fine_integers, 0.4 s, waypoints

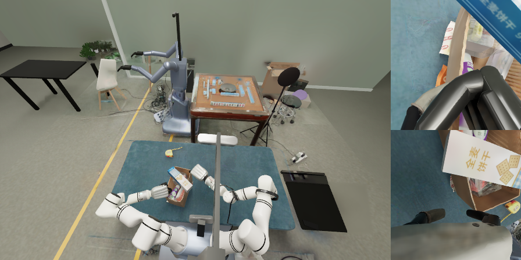R 379 47 233, 16 18 -97, 43 87 24, 37, tips -6 96 119, -26 128 143, -27 78 76, -41 81 68, -55 74 64. L 299 242 164, 44 -26 -86, -1 -96 29, 5, tips 3 97 109, 31 105 138, 26 76 79, 40 79 71, 54 82 57. Camera -103 23 1252, 67 4 -74, 7 -100 1
37949,4670,23294,6953,29240,3318,3667,-609,9634,11856,-2609,12770,14255,-2674,7838,7583,-4101,8098,6794,-5507,7398,6405,29921,24210,16422,27805,840,6517,486,314,9744,10935,3085,10478,13848,2559,7581,7875,3972,7896,7075,5386,8187,5710

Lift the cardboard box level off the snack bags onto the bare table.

39638,7922,23349,7004,29030,3115,4245,-601,9651,11833,-2607,12749,14251,-2674,7838,7583,-4101,8098,6794,-5508,7398,6409,29924,24214,16417,27808,839,6517,0,318,9741,10946,3086,10483,13851,2559,7581,7875,3972,7896,7075,5387,8186,5712
